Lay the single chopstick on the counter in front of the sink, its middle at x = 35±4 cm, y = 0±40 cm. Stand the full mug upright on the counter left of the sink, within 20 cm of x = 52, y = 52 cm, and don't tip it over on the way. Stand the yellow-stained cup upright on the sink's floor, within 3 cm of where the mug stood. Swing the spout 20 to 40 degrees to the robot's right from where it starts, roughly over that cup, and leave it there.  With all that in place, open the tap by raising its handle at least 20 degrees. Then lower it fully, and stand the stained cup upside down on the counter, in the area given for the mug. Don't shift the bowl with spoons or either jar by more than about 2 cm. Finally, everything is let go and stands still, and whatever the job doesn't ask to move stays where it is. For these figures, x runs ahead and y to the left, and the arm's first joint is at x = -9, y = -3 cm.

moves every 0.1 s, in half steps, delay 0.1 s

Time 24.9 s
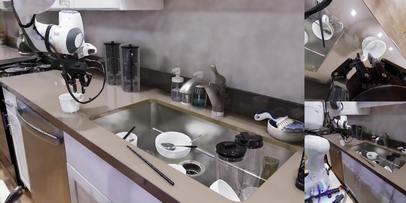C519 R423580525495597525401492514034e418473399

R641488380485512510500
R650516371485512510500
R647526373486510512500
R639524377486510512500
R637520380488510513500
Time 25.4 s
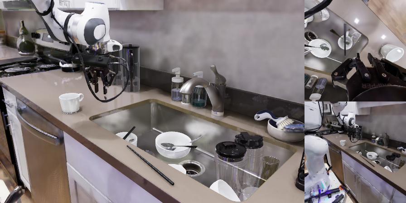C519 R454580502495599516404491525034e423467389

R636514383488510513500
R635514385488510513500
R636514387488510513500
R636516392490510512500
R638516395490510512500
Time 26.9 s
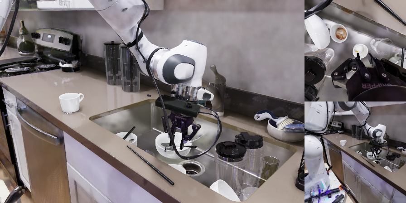C519 R524614447487599496412490547034e452482389

R556614519508496503500
R548594521510498502500
R537566524510498502500
R530548525510498502500
R522532527510498502500
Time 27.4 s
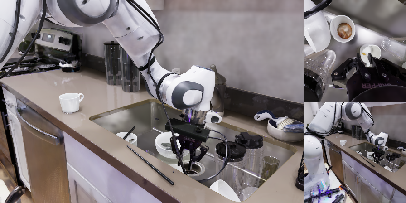C519 R530629445487599495412490547034e459493393

R518522527510496502500
R514518524510496502500
R512516523508498503500
R511518521508498503500
R509518522509498504500
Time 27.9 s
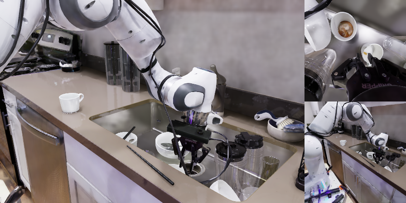C519 R531629446487599496412490547034e460494393

R507518519508498503500
R506514513505498502500
R504508509
R501502506
R499496503
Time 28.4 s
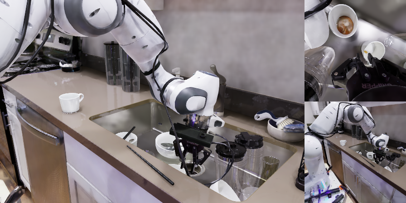C519 R532632448486599499412488545034e462497394

R498496501
R497496499
R496496497
R496496497
R496496497
R496496497
R496496497
R496496497
R492516493
R486534489
R483552488
R482564491
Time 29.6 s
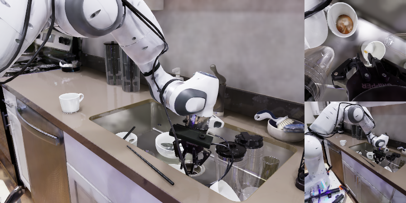C519 R531634448486599499412488545034e463498394

R488564495
R493558499
R498546501
R499534503
R503522505
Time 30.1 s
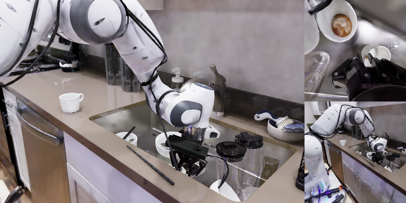C519 R529642447486599499412488545034e464501395

R504514504
R505512506501500502466
R504512504501500502466
R504512504501500502469
R504512504500500500478
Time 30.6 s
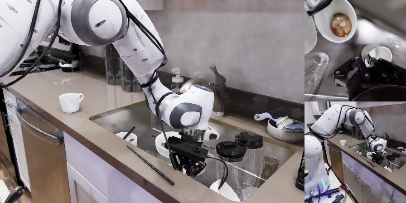C519 R529644447486599499412488546012e464502395

R506510504500500500488
R502508499500500500494
R501510497498500501494
R501508497498500501494
R501508497
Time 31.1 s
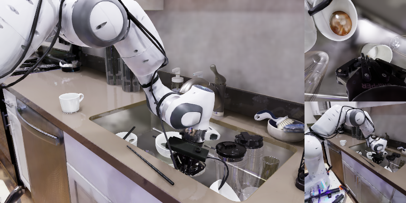C519 R529644448486599500412487546006e464503395

R498508496
R498508496
R498508496
R498508496
R498508496
R498508496
R498484496
R498460496
R500442500499520498494
R498424501496538497494
R497422504496566497494
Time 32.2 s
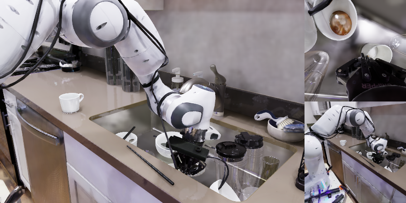C519 R530643448486599500414487549006e464502395

R495426503494586496494
R489438501491598496494
R485450501489602496494
R488460499490604494494
R493464499492606493494
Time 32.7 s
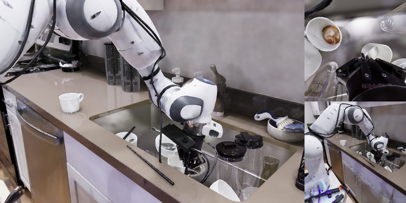C519 R531637451488599504455491589006e460499397

R501466497491606491494
R506464495491606491494
R515466495491606491494
R521468496494606492494
R525474496494598492494
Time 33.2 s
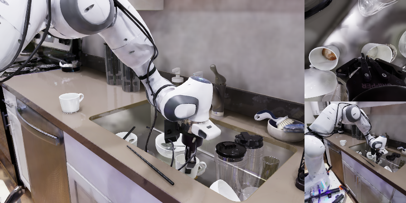C519 R534636451494600504518497598006e456499402

R528480497494592492494
R524502499495572494494
R521522503496554493494
R516530505497534495494
R513530504499520494494
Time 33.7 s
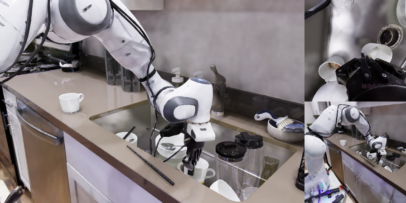C519 R536640450497600503556499583006e455502405

R513520507499512494494
R511510508500508496494
R508506507500508496494
R504512503498506496494
R503512501499506498528
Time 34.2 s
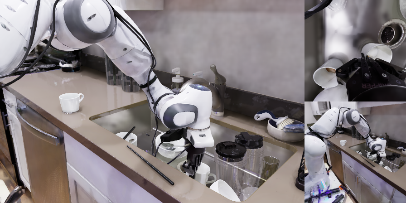C519 R538644450499600503558498582006e455506407

R500510500499506498528
R499508498499506498527
R501498502499506498518
R503488505501506497509
R504482507501506497500
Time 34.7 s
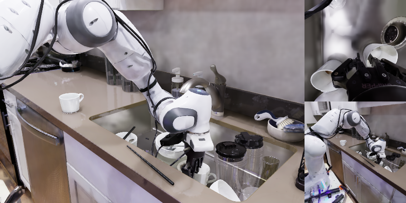C519 R538647450499600502558499581034e456508407

R503484505
R498486501
R496488497
R496490496
R495492494
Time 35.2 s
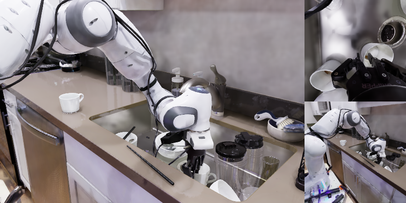C519 R539646451501600503560497580034e456508408

R493496495
R492498493
R493500495
R496500496
hold
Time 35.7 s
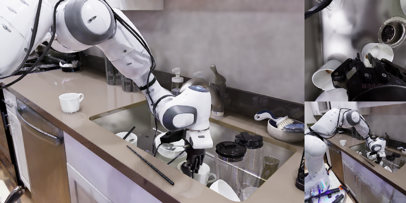C519 R538645450500600503560498580034e455507408

hold
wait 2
R500476500
R500450500
R495404498499496498500
R487368497499494498500
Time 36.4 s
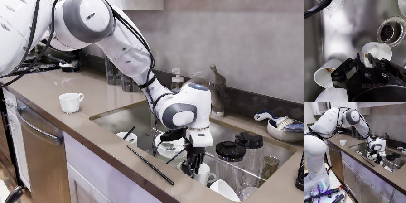C519 R539642451501600503560497580034e454504407

R472342498498476492540
R460330500497460486540
R442330504496438478540
R432334507496420469540
R430340513496410460533
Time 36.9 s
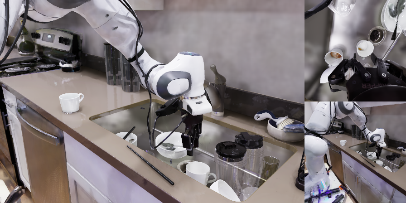C519 R537614454511599504543491590059e443486401

R430344517496404457524
R436346528496402457515
R443346538496402457506
R456354551497408459500
R467360559496414462500
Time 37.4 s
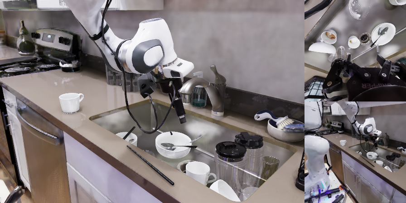C519 R525583463533593518478489597088e429467386

R479380562496428466500
R490398561496438469500
R497424553496452475500
R503442546496460479500
R506460535496472484500
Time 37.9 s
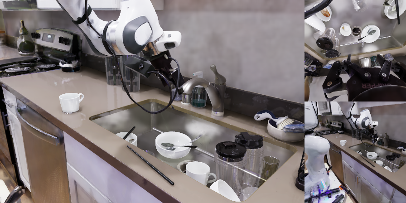C519 R520565473539587531444496583088e424462377

R512470528497478486500
R516478519496486488500
R518484513497490490500
R519486511498492492500
R519486511498494492500
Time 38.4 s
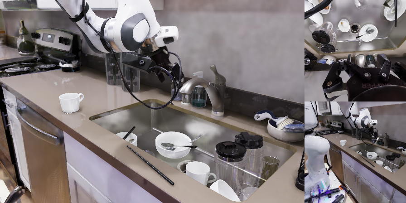C519 R519563475539586533439498579088e424461376

R518486509499494494500
R518488509497494495500
R517490507497496495500
R514492506
R509498504
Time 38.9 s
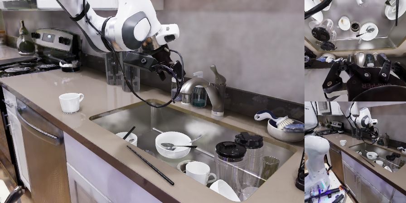C519 R521560476541585534437500577088e424462376

R504504504
R504506503
R503508501
R503506501
hold
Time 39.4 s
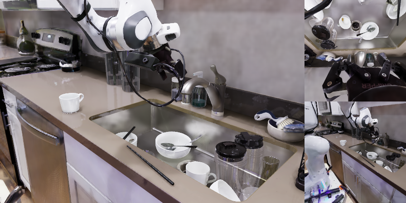C519 R522561476541585533436501577088e424462376

hold
hold
hold
hold
hold
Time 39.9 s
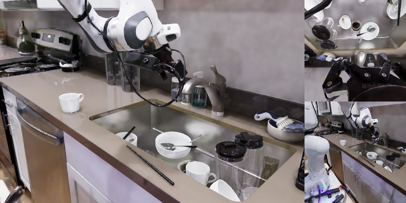C519 R522561476541585533436501577088e424462377

hold
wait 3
R513510513
R531522527
R552536546
R568548560500496500500
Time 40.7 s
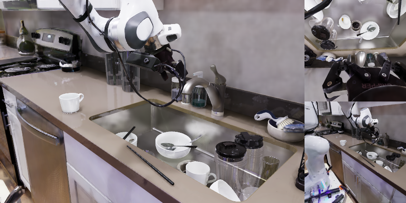C519 R523562477541585533437500578088e425463379

R580556565499494498500
R587558566499492498500
R587544535499484498500
R586528502501476497500
R584512471502468499500
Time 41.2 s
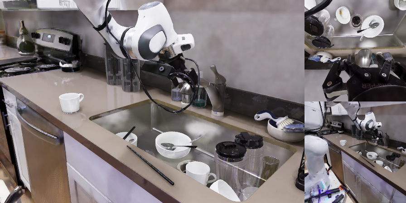C519 R535570485539585534435500576088e434471389

R580500455502464499500
R580494453501464497500
R580496458501462497500
R572500470501466497500
R564502481502470499500
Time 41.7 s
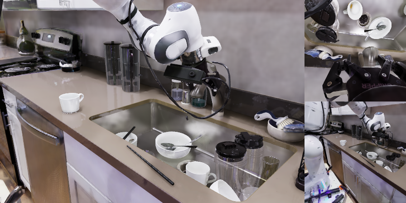C519 R551571475531586541420500560088e445474383

R550504493504476498500
R538504504504482498500
R522506509504486498500
R513506512504492498500
R506506513504494498500
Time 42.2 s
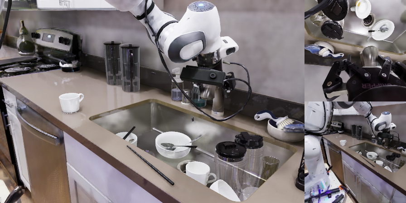C519 R557571472527586544415500553088e451476381

R504504512
R504504509
R504504507
R504504504
R504502503
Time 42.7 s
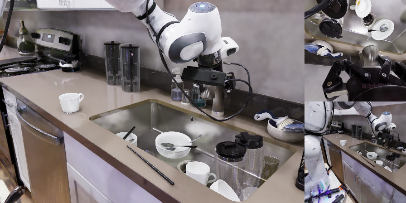C519 R558571474526585545414500551088e451477381

hold
hold
hold
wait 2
R496472497
R493444495
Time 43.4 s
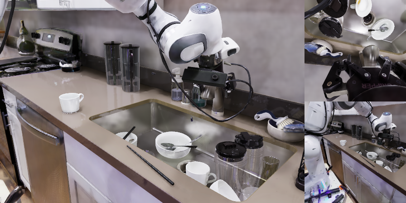C519 R558571474527585546414500550088e451476381

R487408506504504496500
R479380515508508494500
R475388557521520485462
R474406596532530475462
R476444617539536471464
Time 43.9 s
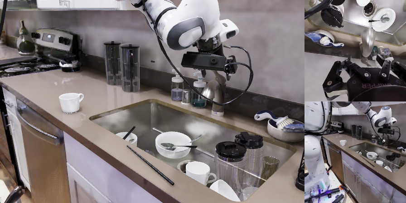C519 R560554480535579551416502555081e448474381

R476478622541536470474
R488498596533532477484
R501504573526528480494
R508500547518520487500
R513490534514516488500
